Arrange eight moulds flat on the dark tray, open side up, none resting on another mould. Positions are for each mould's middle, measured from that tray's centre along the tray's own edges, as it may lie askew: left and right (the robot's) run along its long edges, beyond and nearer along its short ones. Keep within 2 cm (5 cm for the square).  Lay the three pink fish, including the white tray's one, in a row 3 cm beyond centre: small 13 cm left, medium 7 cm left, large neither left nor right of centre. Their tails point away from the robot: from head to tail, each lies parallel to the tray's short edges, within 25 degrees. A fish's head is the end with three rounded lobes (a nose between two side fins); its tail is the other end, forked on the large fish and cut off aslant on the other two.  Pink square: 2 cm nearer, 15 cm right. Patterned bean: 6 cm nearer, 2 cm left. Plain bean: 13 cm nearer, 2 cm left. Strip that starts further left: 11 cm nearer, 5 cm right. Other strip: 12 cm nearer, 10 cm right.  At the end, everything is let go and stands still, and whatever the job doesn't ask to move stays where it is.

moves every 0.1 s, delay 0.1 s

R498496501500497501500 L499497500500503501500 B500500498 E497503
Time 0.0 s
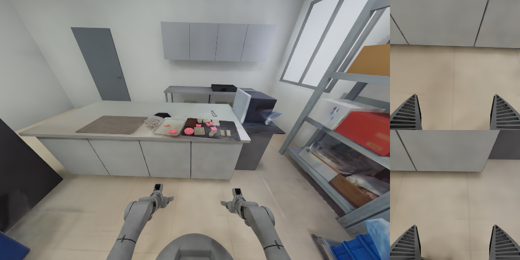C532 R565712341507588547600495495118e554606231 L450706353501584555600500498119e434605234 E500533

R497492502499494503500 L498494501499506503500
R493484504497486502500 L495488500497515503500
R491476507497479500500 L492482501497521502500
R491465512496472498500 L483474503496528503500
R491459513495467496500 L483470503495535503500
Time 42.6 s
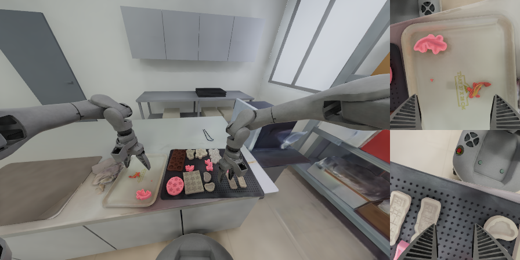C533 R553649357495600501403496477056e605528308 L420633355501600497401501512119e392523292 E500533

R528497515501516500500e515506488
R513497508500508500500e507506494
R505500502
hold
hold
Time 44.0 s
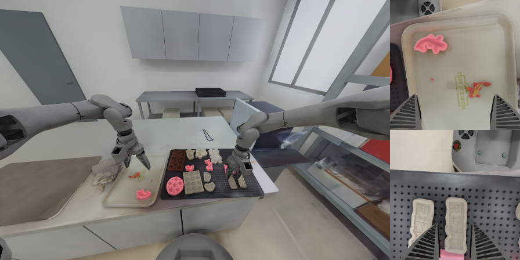C533 R561653360496600503401496490052e610531304 L420633355501600497401501512119e392523292 E500533

R499510502
R499505503
R499503503
R499502503500500500495
R499501503500500500495
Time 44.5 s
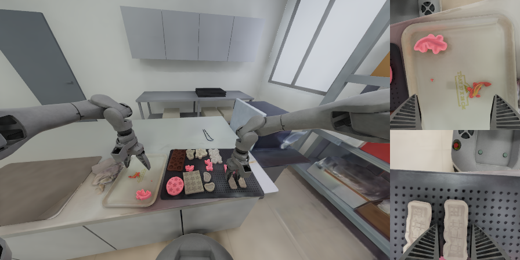C533 R561656360496600503401496490050e609533304 L420633355501600497401501512119e392523292 E500533

R499500502501500500492
R498500501500500500492
R499500502500500500492
R499500502501500500492
R499500499500500500492
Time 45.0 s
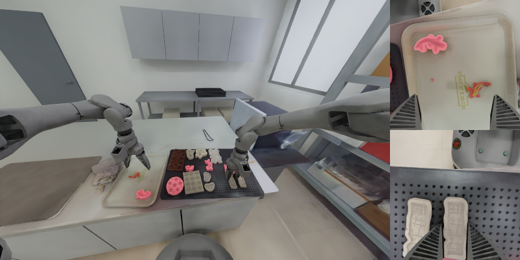C533 R561656361496600503401497490037e609533305 L420633355501600497401501512119e392523292 E500533

R500500501500500500492
R500500501500500500492
R500500499500500500492
R500500499500500500495
R500500500500500500506
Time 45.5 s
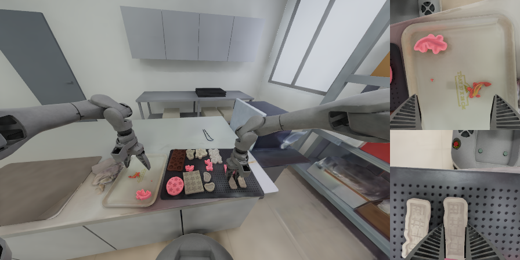C533 R561656361496600503401496490033e609533305 L420633355501600497401501512119e392523292 E500533

hold
hold
R501492501
R501485500
R495477499
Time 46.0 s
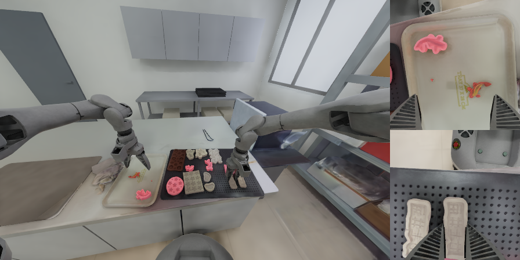C533 R561654360496600503401496490033e609532305 L420633355501600497401501512119e392523292 E500533

R489472497
R473481493501501500500
R459491490501503500500
R460502489
R467508490501501500500
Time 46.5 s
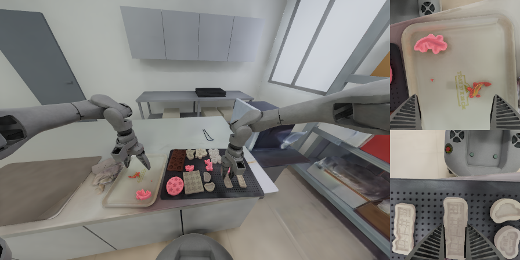C533 R547647356496600503400496493033e607529306 L420633355501600497401501512119e392523292 E500533

R481516493e493515505
R492521497e495518503
R501520497
R500513499
R500508500
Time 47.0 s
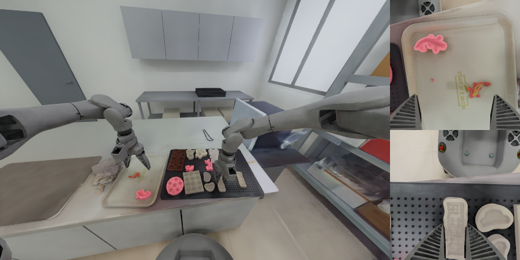C533 R542654354496600504400496493033e604534308 L420633355501600497401501512119e392523292 E500533

R500505500
R501503500500501500516
R501502500500501500516
R501502500500500500510
R501502500
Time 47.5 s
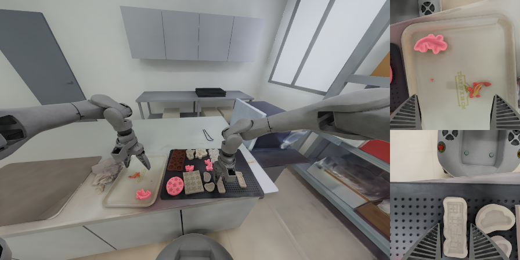C533 R542655354496600504400496494046e603535308 L420633355501600497401501512119e392523292 E500533

R501502500
hold
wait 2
R500492500
R501484500
R511478503500501500500
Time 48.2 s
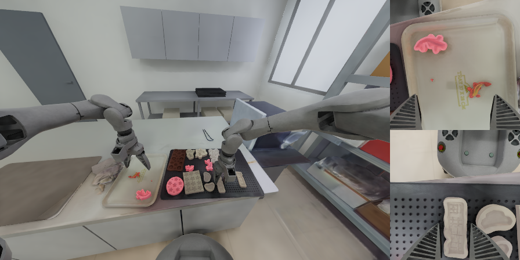C533 R543654354496600503400496494046e605534307 L420633355501600497401501512119e392523292 E500533

R521476506
R542485511500503500500
R558493514500505500500
R563497516500505500500
R561497515500505500500
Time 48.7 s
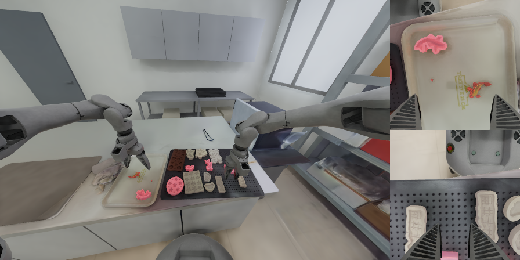C533 R564648359496600503400496499046e612531301 L420633355501600497401501512119e392523292 E500533

R544497511500504500500e514508485
R528497507e509508490
R514501499
R503500499
R499498500
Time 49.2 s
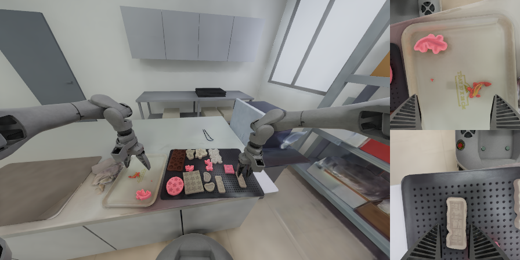C533 R578648362497600504400497503046e617533297 L420633355501600497401501512119e392523292 E500533

R498498500
R498498500
R498498501
R499499500
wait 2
R499506500
R498513500
R499517501
R500517502
R500514502
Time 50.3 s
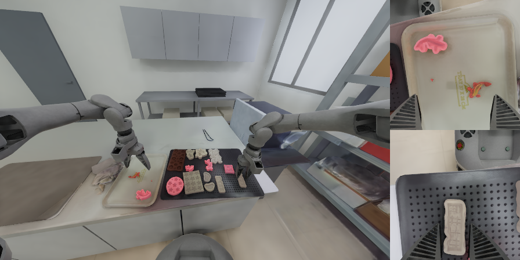C533 R577653362496600503400496502046e616535297 L420633355501600497401501512119e392523292 E500533

R500511501
R500507502
R500504502
R500502503501500500495
R500501503501500500495
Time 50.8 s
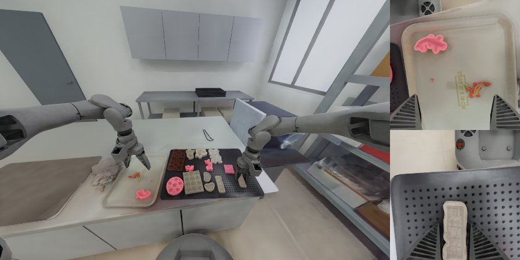C533 R577656362496600503400496502045e616537298 L420633355501600497401501512119e392523292 E500533

R500501502501500500492
R500501502501500500492
R500501502501501500492
R500500501500501500492
R500500500500500500492
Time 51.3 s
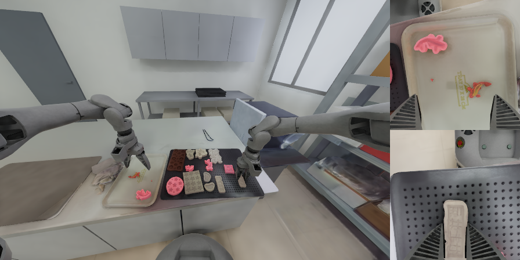C533 R577656362496600504400496502033e616537298 L420633355501600497401501512119e392523292 E500533

R500500500500500500492
R500500499500500500492
R500500500500500500495
R500500500500500500495
R500500500500500500506
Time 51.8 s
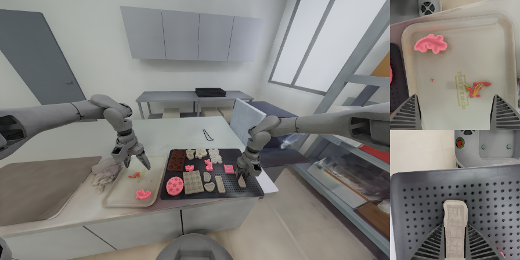C533 R577656362496600504400496502032e616536297 L420633355501600497401501512119e392523292 E500533

R500492500
R500484500
R494476498
R488472494
R470482486500498500500
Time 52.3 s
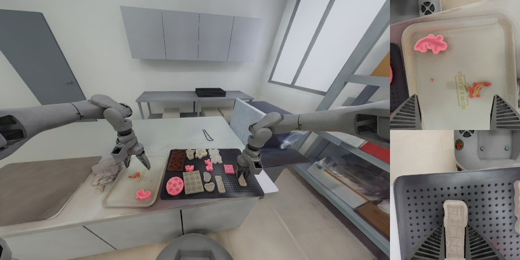C533 R575649360496600503400496502032e616534297 L420633355501600497401501512119e392523292 E500533

R457493481
R457502479500498500500
R464506482
R478515489e495512505
R490521494e496516503
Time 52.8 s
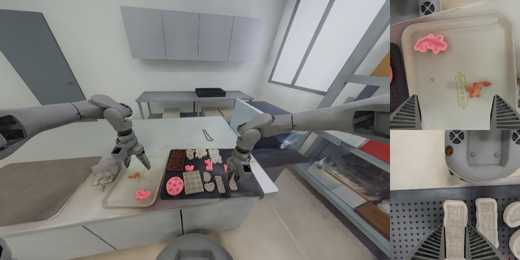C533 R556649353496600504400496500032e615533299 L420633355501600497401501512119e392523292 E500533

R499520495
R499513498
R499507500
R500504500
R500502501501499500514
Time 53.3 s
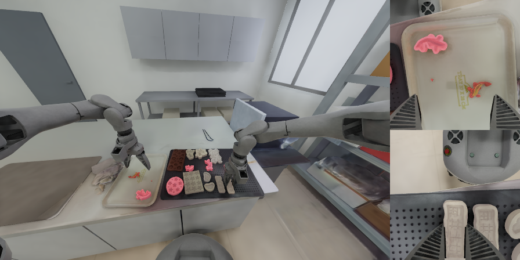C533 R556655351496600503400496500032e614537300 L420633355501600497401501512119e392523292 E500533

R500502501501499500513
R499501499500500500508
hold
hold
hold
R500493499 L502500496500506499460
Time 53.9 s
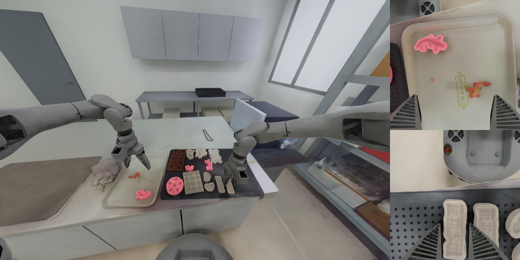C533 R556655352496600504400496499042e614536299 L420633355501600497401501512119e391523292 E500533

R501485499 L504500491501512499460
R510465507 L508501478502526499463
R518448512 L511502468502538499487
R535447524501499500540 L516497464504550497495e486466471
R550452533501500500540 L520496458505561496500e479478457
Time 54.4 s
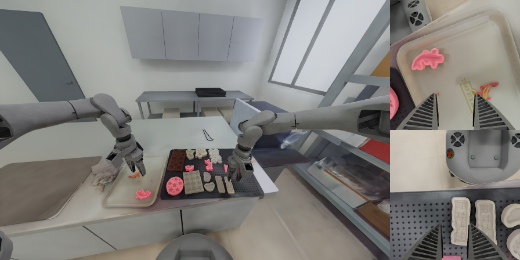C533 R563639355496600503400496499060e616532298 L423635348502600500411501545061e389519288 E500533

R554469534501500500540 L522515446504567496500e477493453
R552483533501500501540 L526532437503574495500e476506451
R539494521500500500531 L530533439502570495500e479511456
R524499511499500500515 L533533438500567495500e482513462
R509500504500499500505 L532524442498557496500e486511469
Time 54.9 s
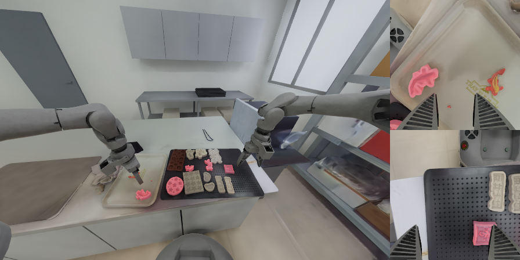C533 R585631368496600504400496499117e617529296 L423644342504600506440498580061e385517279 E500533

R503500500 L529514449497545497500e490508477
L523506460497532498500e493505484
L514499479498517499500e497502491
R501499501 L506497498500504499500
R501499501
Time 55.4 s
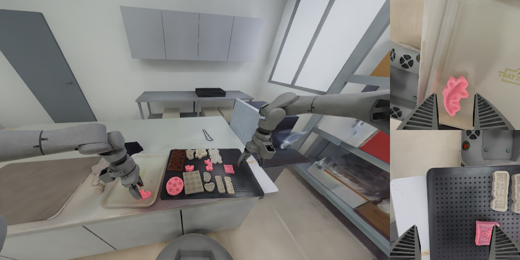C533 R586631368496600504400496499118e617529297 L430647330508600500475502597061e382520273 E500533

hold
hold
hold
L500504501501498500500
L499508500501497500500
L499511496
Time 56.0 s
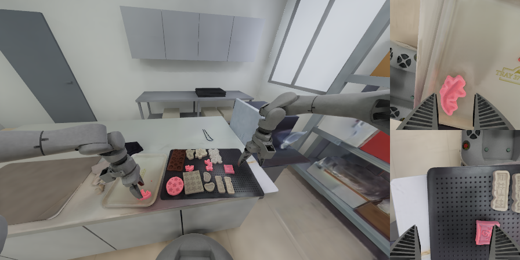C533 R586631368496600504400496499118e617529297 L431649330508600502474500597061e382520274 E500533

L499512497
L500509498
L501507498
L502504498e503495506
L502503497e503494506
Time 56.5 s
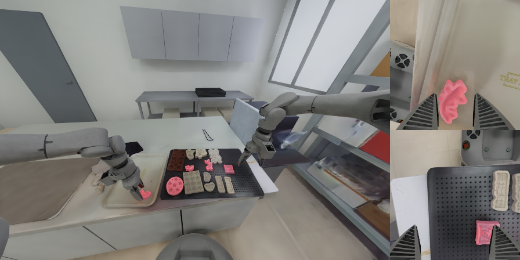C533 R586631368496600504400496499118e617529297 L430654328508600500472502596061e382521275 E500533

L501496507501500500495
L501498503500500500495
L501500499500500500492
L501500499500500500492
L501500499499500500492
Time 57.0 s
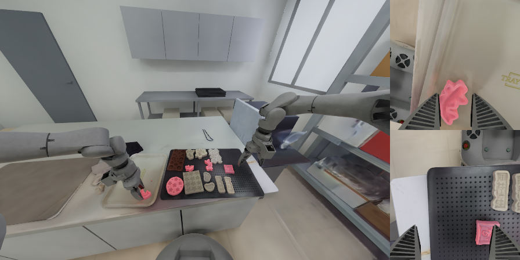C533 R586631368496600504400496499118e617529297 L430653330508600502473500596049e383519276 E500533

L500500499499499500492
L499500500500500500492
L500500500500500500492
L499500500500500500492
L500500500500500500492
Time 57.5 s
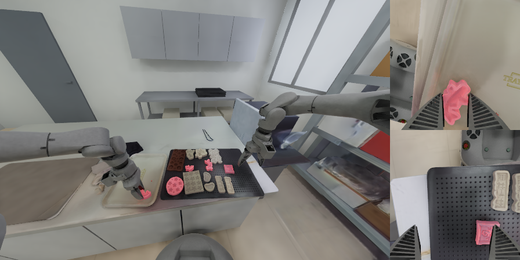C533 R586631368496600504400496499118e617529297 L430653330508600501472501596040e383519276 E500533

L500500501500500500492
L500500501500500500495
L500500500500500500506
L500492500
L500483500
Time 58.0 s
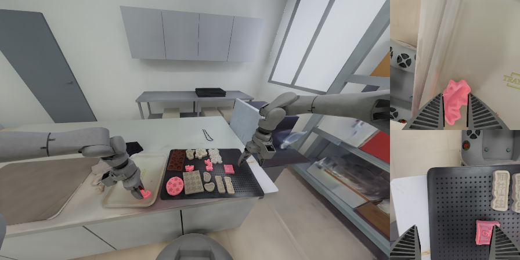C533 R586631368496600504400496499118e617529297 L431652329509600500473502596039e383518276 E500533

L502473504501498500500
L505468506501495500500
L520478514500487500500
L531491521500480501500e522483542
L542501526499472502500e535487560
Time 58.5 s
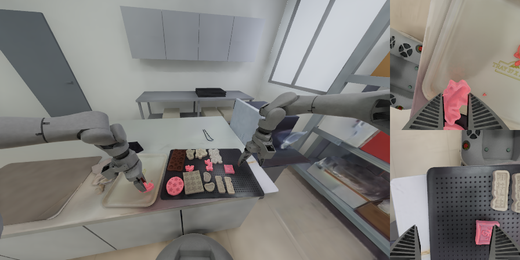C533 R586631368496600504400496499118e617529297 L437641334510599503459501591039e386514279 E500533

L554501534498464502500e547490568
L566501542498457502500e558492572
L577499549498450502500e568495574
L586498556498444502500e578498573
L589498560497439503500e585503570
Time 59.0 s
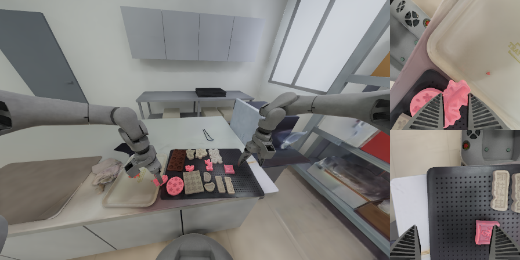C533 R586631368496600504400496499118e617529297 L457642346511599507427503569039e401512299 E500533

L589499560496436505500e591508564
L587500557495435505500e596513557
L585503551494437505500e599517547
L581505544494442504500e600520536
L572506534496453502500e591520522
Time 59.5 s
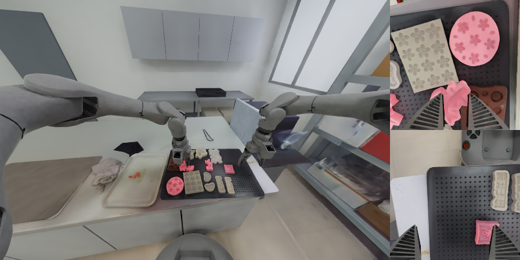C533 R586631368496600504400496499118e617529296 L493640371502600508401503489039e431515317 E500533

L559506527499468501500
L537510519500480501500
L525516509500487500500
L513522502499494500500
L506526498e521511497
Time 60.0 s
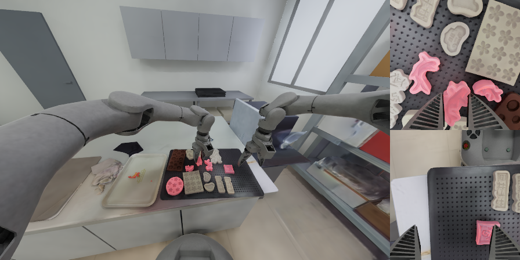C533 R586631368496600504400496499118e617529297 L511645380497600508411502454039e459524321 E500533

L503521496e515505498
L504510499
L503505500
L501504498
L501503497500500500519
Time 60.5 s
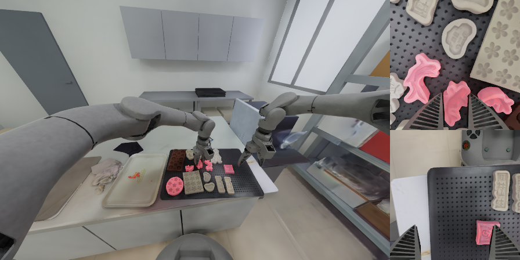C533 R586631368496600504400496499118e617529297 L511651380498600508411501454039e464526320 E500533

L501502498500500500519e506495498
L500501499500500500512e506495498
L503497502
L503499499
hold
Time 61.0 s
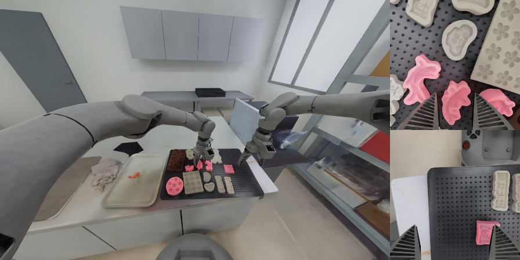C533 R586631368496600504400496499118e617529297 L512652380498600508411502454057e465526320 E500533

hold
hold
hold
hold
L501493499
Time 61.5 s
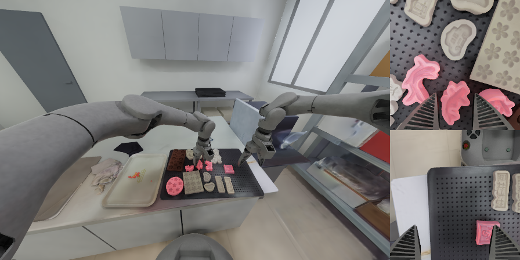C533 R586631368496600504400496499118e617529297 L512652379498600508411501455057e464524320 E500533

L500487500
L490483499499505499500
L483481496497510498500
L469489493495519498511e475485502
L456498492494525498511e475492502
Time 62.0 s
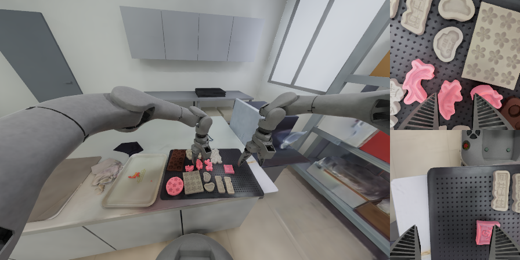C533 R586631368496600504400496499118e617529297 L506646377501600503405502469062e459520320 E500533

L463500493495521499506
L474502497497513500500
L487502499499506500500
L493502500
L496501501
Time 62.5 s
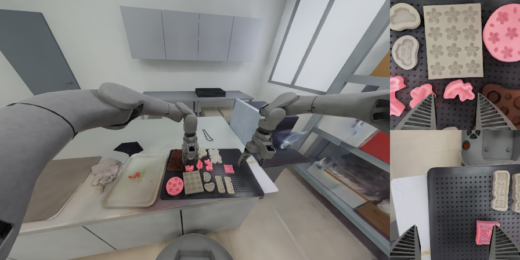C533 R586631368496600504400496499118e617529297 L495646375503600498401502490067e454519321 E500533

L497501501
L497501501
L498501501
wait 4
L498504500500501500505
L496509501500501500505
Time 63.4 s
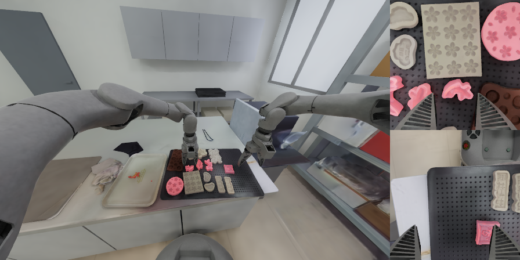C533 R586631368496600504400496499118e617529297 L494647375502600498400502491069e454520321 E500533

L497511500
L500512499
L502509499
L501507499
L501504499
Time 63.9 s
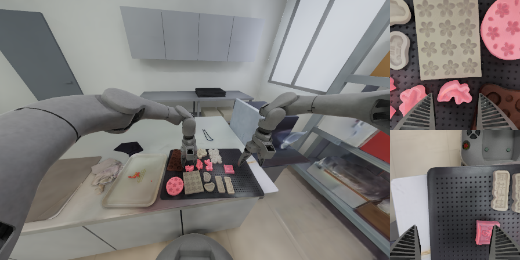C533 R586631368496600504400496499118e617529297 L493652375502600498400502491071e454523321 E500533

L501502499
L501501500500500500495
L501501500500500500495
L501500500500500500492
L501500500500500500492
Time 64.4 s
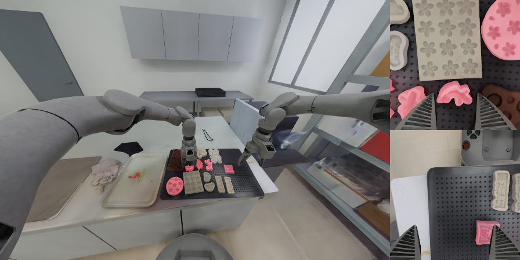C533 R586631368496600504400496499118e617529297 L493653375502600498400502491063e454524321 E500533

L501500500500500500492
L501500500500500500492
L500500500500500500492
L500500500500500500492
L500500500500500500492
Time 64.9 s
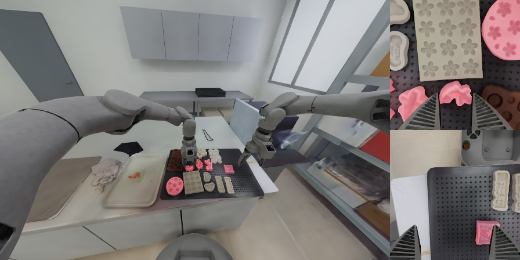C533 R586631368496600504400496499118e617529297 L493653375502600498400502491052e455524321 E500533

L500500500500500500495
L500500500500500500495
L500490500500500500506
L500481500
L501470501500496499500
